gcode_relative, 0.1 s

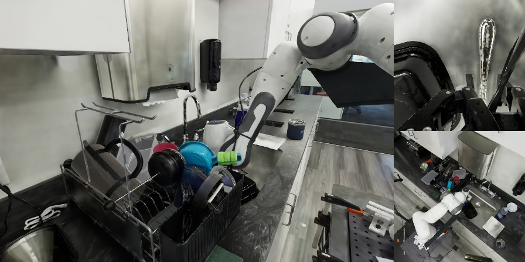R 597 8 -113, 3 8 -100, 62 78 8, 35. Camera 256 568 437, 54 -77 -34, -82 -57 -1

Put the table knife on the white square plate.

G91 G1 X0.0 Y0.0 Z-1.2
